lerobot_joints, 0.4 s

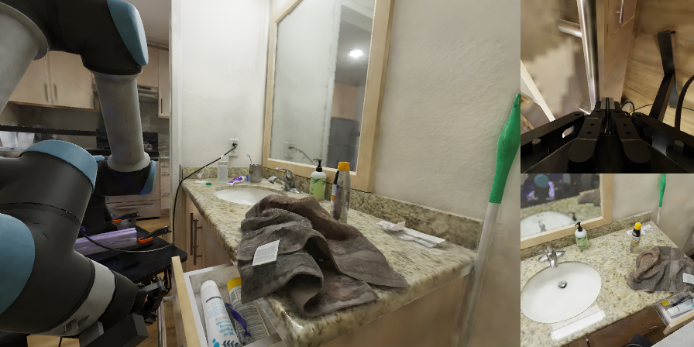R joints -302 -57 106 -101 -69 -21, 480 -36 -76, -30 60 -74, -38 -78 -49, 1. Camera 831 -197 234, -59 80 -13, 80 60 5
{"j1.pos": -301.7, "j2.pos": -57.4, "j3.pos": 105.8, "j4.pos": -100.6, "j5.pos": -69.0, "j6.pos": -21.5, "grip.pos": 1}

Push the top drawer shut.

{"j1.pos": -299.5, "j2.pos": -56.0, "j3.pos": 104.9, "j4.pos": -100.6, "j5.pos": -64.3, "j6.pos": -22.4, "grip.pos": 0}
